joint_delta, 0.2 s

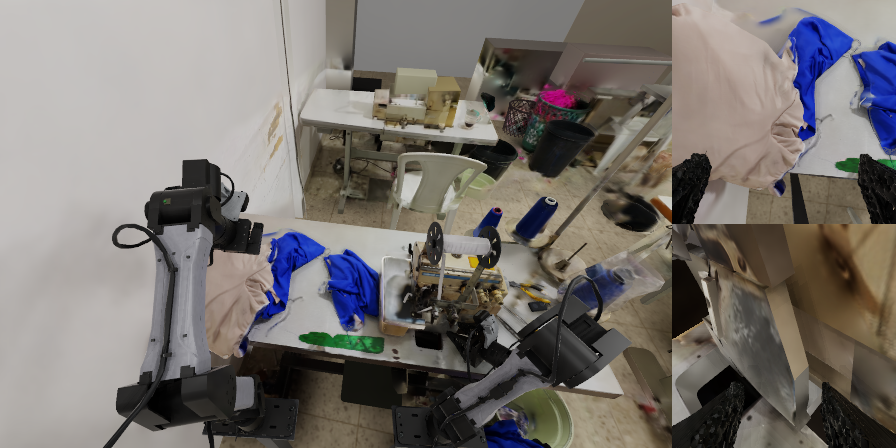R joints -60 109 41 -47 -65 -111, 228 -308 39, 70 60 -39, 61 -78 -11, 49. L joints 12 76 100 -84 5 11, 276 265 324, 49 2 -87, -1 -100 -3, 94. Camera -127 30 817, 69 2 -72, 5 -100 2

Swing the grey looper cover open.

R530510493503507502499
